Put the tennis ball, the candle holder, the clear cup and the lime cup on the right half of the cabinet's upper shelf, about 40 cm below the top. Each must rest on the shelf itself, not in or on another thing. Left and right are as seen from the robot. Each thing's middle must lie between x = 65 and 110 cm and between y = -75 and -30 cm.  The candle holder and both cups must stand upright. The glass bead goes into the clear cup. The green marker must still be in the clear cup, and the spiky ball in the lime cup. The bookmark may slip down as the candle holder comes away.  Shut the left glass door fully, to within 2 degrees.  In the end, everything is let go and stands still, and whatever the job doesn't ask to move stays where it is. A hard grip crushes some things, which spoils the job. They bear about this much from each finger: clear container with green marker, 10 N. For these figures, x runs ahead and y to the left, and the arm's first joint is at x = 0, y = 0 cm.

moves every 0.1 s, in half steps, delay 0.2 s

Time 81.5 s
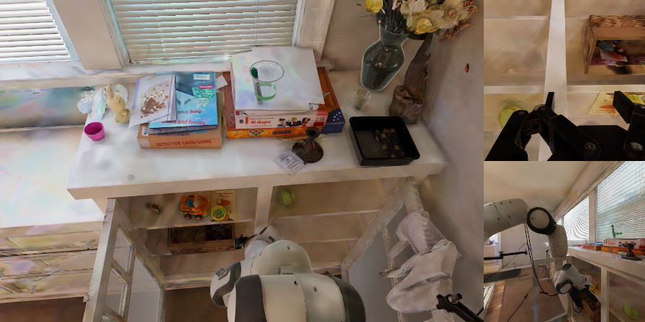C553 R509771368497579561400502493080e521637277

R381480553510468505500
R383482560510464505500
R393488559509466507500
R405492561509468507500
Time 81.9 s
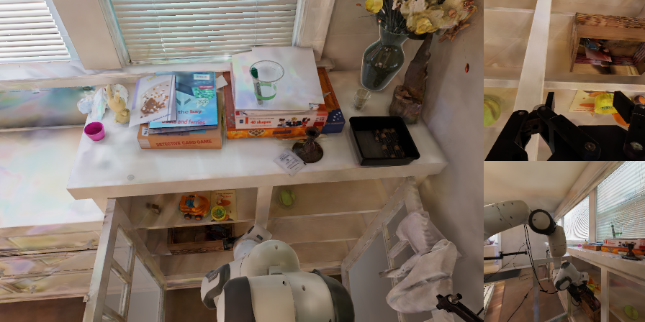C553 R499770369492578562401503484080e517637277

R415494560509470507500
R421494559509472507500
R424494556509474507500
R426492554509476507500
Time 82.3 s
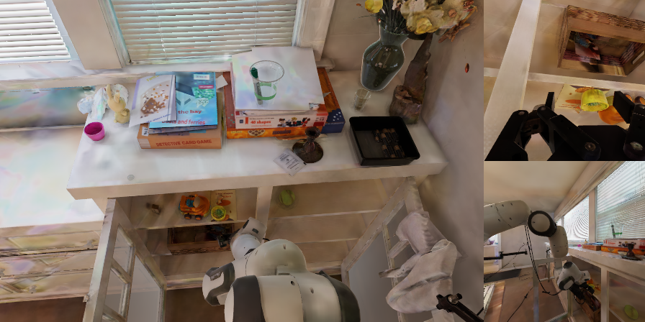C553 R494770373485578561404503473080e520639278

R427490553509478507500
R427488553509478507500
R429486551509480507500
R436484546509484507500
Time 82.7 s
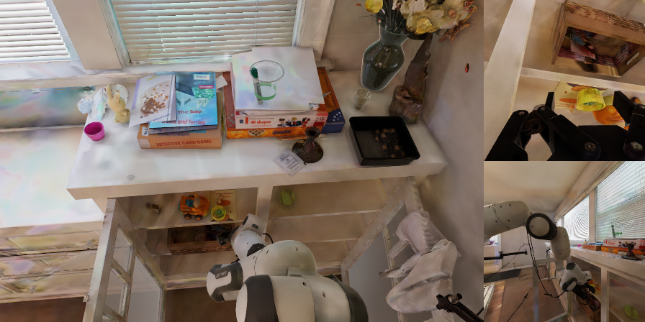C553 R492771376480577560406502466080e525642278

R440484540508486506500
R440484536506488506500
R442482533506490506500
R442482533506490506500
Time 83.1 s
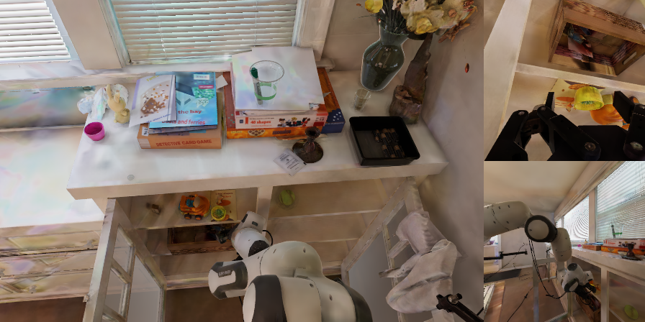C553 R491772378477577560408502462080e527644278

R454484531506492506500
R473488524505496502500
R491494518
R503498508
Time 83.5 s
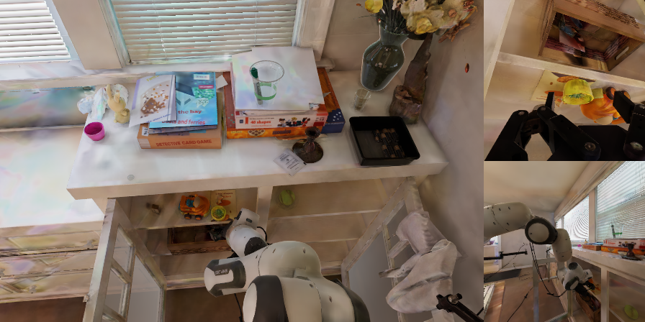C553 R484770380473575560409500458080e527646278

hold
hold
R501498496
R501498496
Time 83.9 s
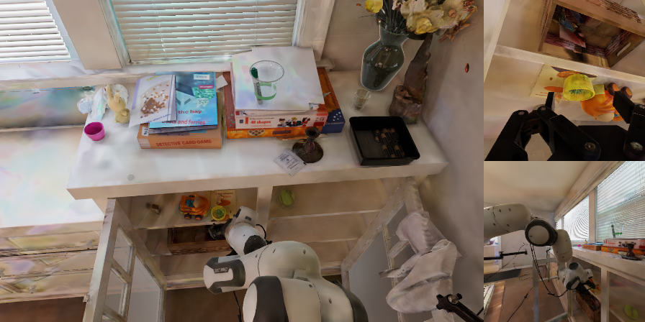C553 R484770382473575561409501458080e527647278

R501498496
R501498496
R501498496
R501498496
R501498496
R501498496
R490510519500502500487
R481520536500504500487
R479522543500506500490
R478528552501508502500
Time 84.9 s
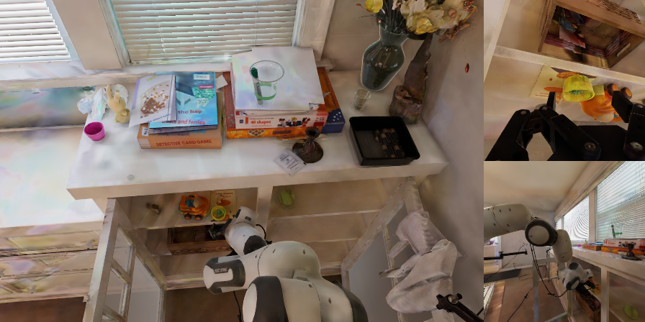C553 R484770383473575560409501458073e526648278

R480530552501508502500
R484532550501510504500
R489530546501510504500
R491528541501510504500
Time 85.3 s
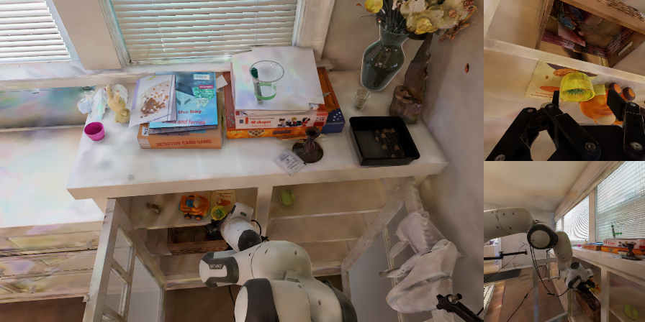C553 R480772387473575560410502457067e523651279

R494526538501508504500
R495522534501508504500
R495522534501508504500
R494520532501508504500
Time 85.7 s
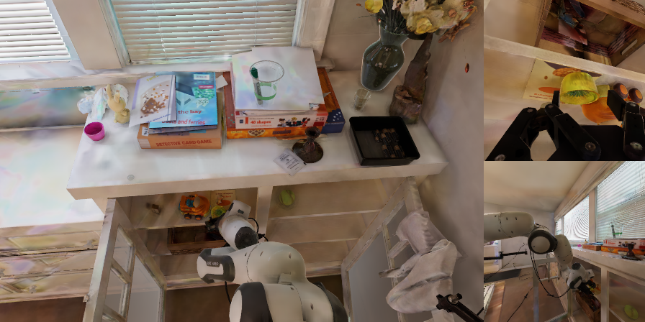C553 R479775391474575560409502458067e521656279

R494520530501508504500
R493516524501508504500
R496514518499508504500
R499512515499508504500
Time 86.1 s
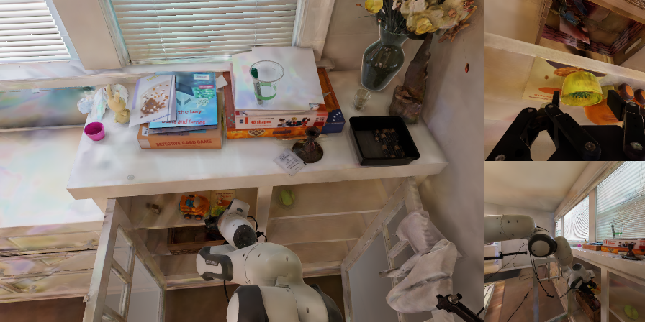C553 R478776393474575561409502458067e520660278

R500510513499508504500
R502508512499508504500
R501508510499506504500
R501508508499506504500
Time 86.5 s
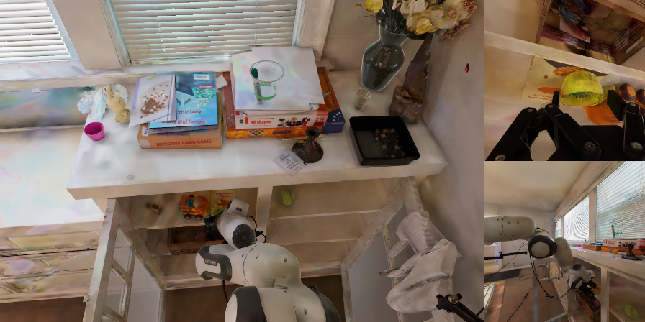C553 R478777394474575561409502459067e519661278

R500506506
R499504503
hold
hold
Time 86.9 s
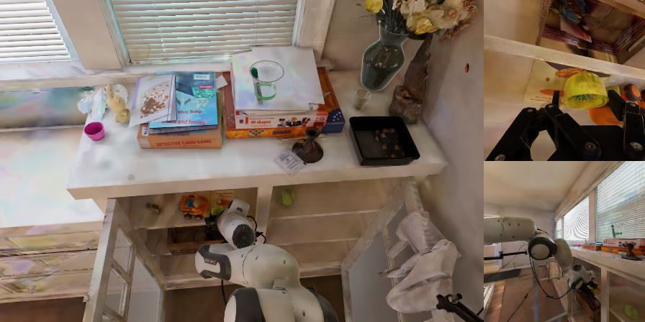C553 R478778395475575562408501461067e518663278

hold
hold
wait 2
R502498499499500498460
R502498499499500498460
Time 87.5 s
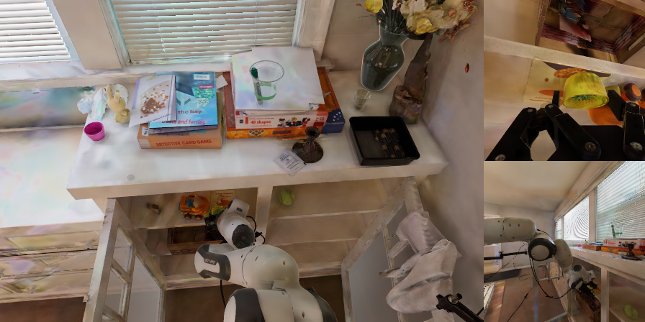C553 R478778396475574562408500462067e518664278

R499498498499498498460
R499498498499498498460
R501498497499498498460
R501498497499498498460
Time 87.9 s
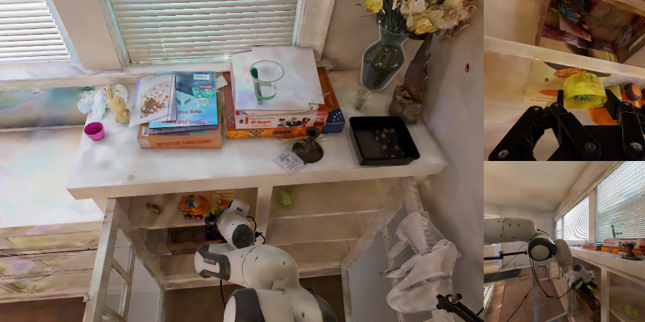C553 R478778396475574562408500462057e518664278

R501480497
R501462497
R501464497
R502472493
R503486490
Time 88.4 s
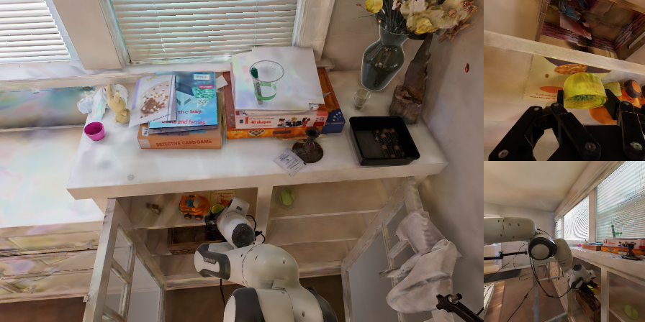C553 R478777396475574562408501462057e518663278

R504496488
R504500488
R503500490
R502498493
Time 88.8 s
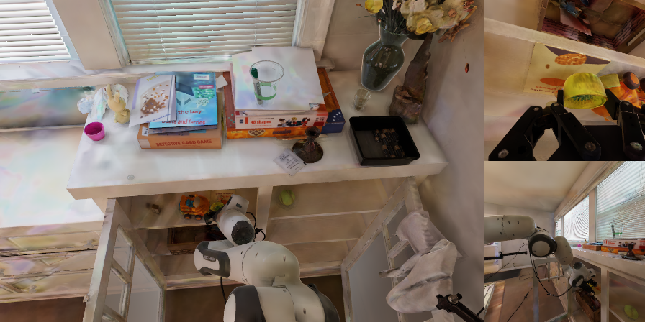C553 R477773397475574562408501461057e518660278

R501494496
R501494497
hold
hold
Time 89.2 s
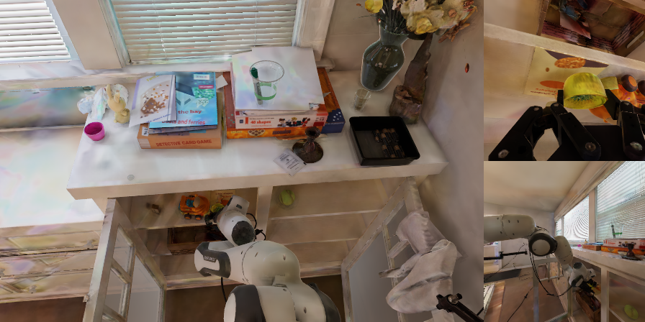C553 R478774395475575561408501461057e518659278

hold
hold
hold
R512498474500508500490
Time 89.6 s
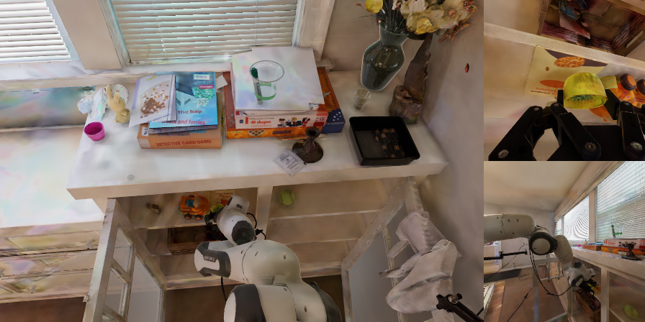C553 R478773395475575561408501461057e519658279

R524494449500514500490
R526490436500514500490
R528484422499516498490
R531478413497518499490
R533476408496518499490
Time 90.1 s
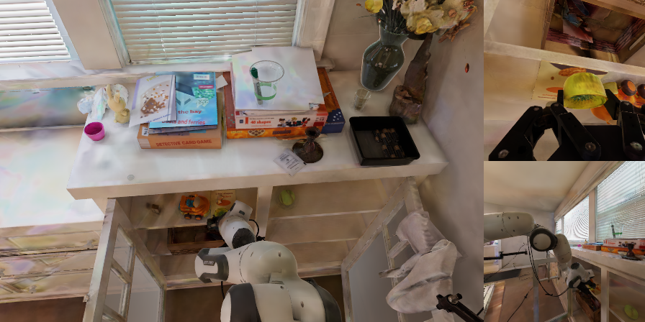C553 R482774390479575563406501467057e517653279

R545474412496518499490
R556476419496518499490
R566478428497518499490
R571482449497514499490
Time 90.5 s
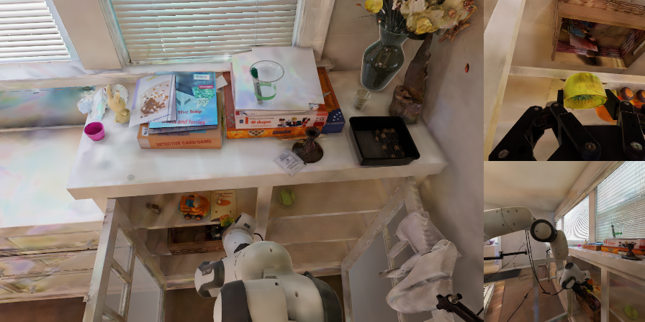C553 R489772379486576563403501477057e515645278

R575484467498512501490
R579488483499510503490
R581490495501510502490
R579492502503508501490
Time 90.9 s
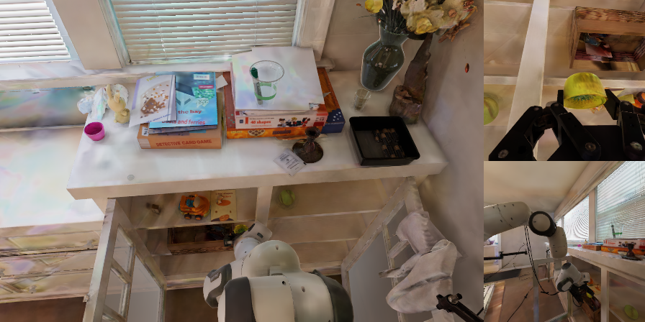C553 R502770371493577563401502487057e518638278

R574492506503504503490
R570494507503504503490
R571494509503504503490
R572494511503504503490
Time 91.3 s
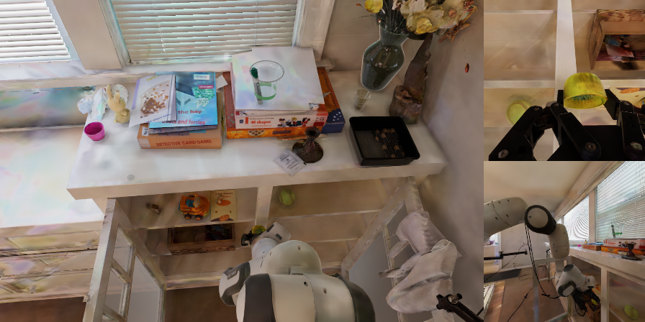C553 R518770371498578563400502494057e526637277

R568496512503504503490
R569496516501504504490
R570498518501504504490
R571498522501502504490
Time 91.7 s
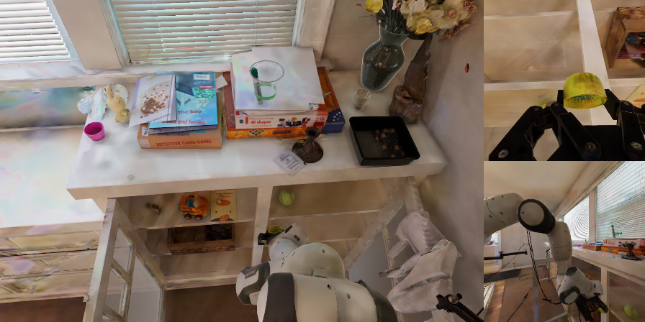C553 R533769370502577563400503500057e534636276

R572500523501502504490
R573502525501504504490
R571506534
R567510546
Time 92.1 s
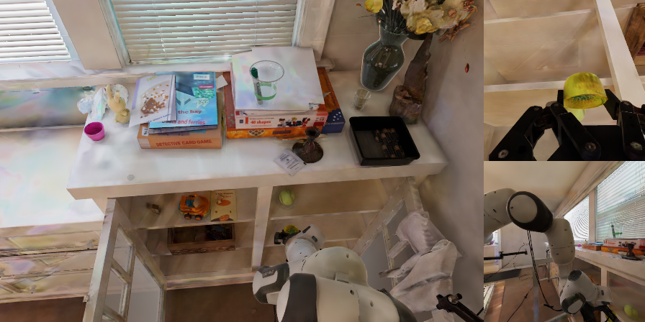C553 R548768370506577564400503505057e541637274

R561512553502496506490
R544522576504486505490
R525532595506478504490
R512536600508476504490
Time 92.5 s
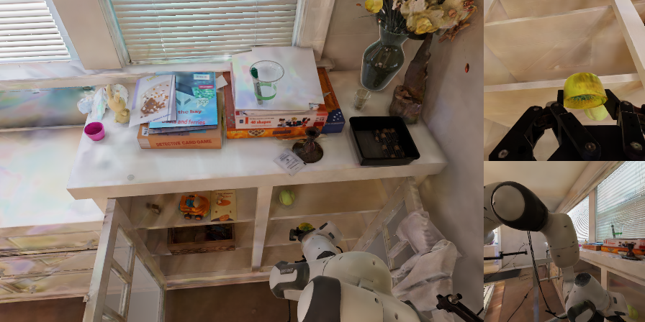C553 R561767373506578563400502507057e549638271

R501538610509474501490
R495540612510472499490
R494536604510474499490
R502536595512478498490
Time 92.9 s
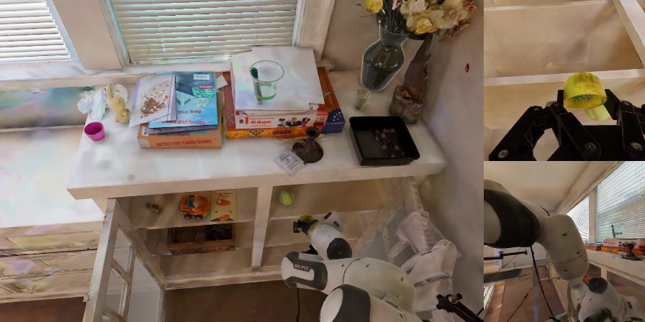C553 R561770383497578562400499496057e558647268

R511534581511482496490
R520534569511486496490
R524532557509490495490
R529528545507492495490
